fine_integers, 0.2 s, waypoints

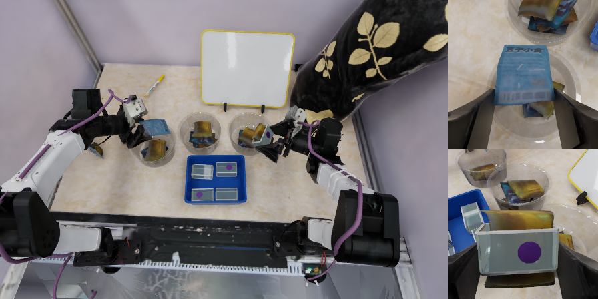R 296 -190 173, 47 88 -9, 88 -48 -5, 75. L 350 188 176, 45 -70 -55, -89 -42 -20, 63. Camera -123 -47 864, 49 -2 -87, -5 -100 0
29589,-19019,17256,-16587,-9357,-14671,7491,34991,18799,17559,20273,-14449,12491,6306

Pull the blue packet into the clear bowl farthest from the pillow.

30355,-19624,18109,-17428,-7416,-15030,3454,34683,20618,13676,20539,-12960,11117,6064
